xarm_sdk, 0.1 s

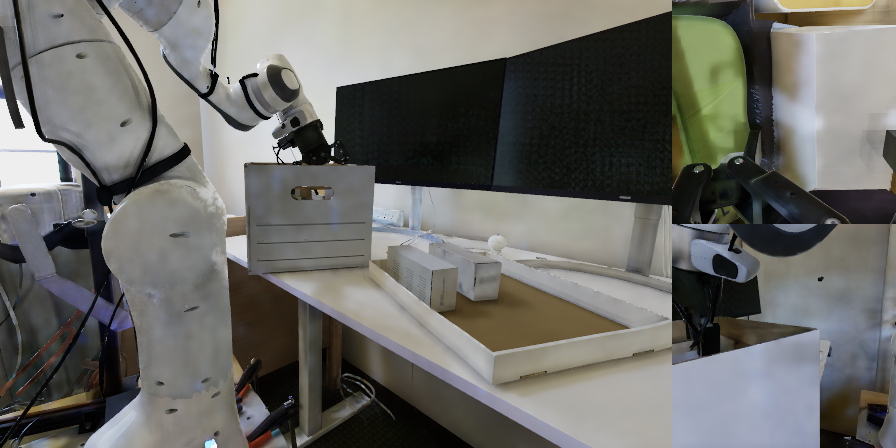R 421 311 203, 41 -18 -89, 82 -36 45, 88. Camera -53 -432 267, 54 82 -19, 84 -54 1
arm.set_servo_cartesian([420.6, 310.5, 203.4, 153.3, -0.2, 66.1])
arm.set_gripper_position(850)

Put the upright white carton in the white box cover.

arm.set_servo_cartesian([439.6, 303.3, 213.4, 156.4, 0.1, 67.2])
arm.set_gripper_position(849)
